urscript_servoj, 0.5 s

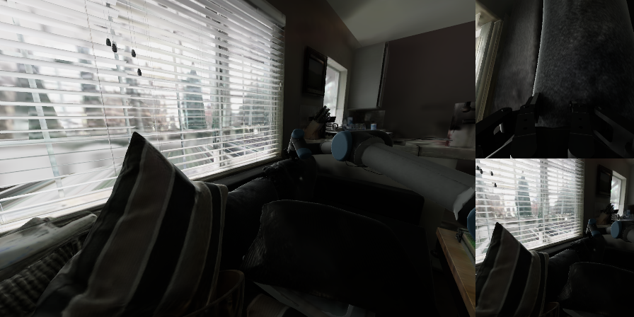R joints -220 -12 23 -142 -98 54, 856 -589 527, 40 -52 -75, -89 -2 -46, 32. Camera 305 622 826, 66 -72 -21, -74 -67 -3
servoj([-3.8405, -0.2124, 0.4044, -2.4734, -1.7105, 0.9436])
rq_move(159)

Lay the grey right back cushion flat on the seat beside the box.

servoj([-3.8432, -0.3042, 0.4514, -2.4415, -1.7280, 0.9594])
rq_move(254)
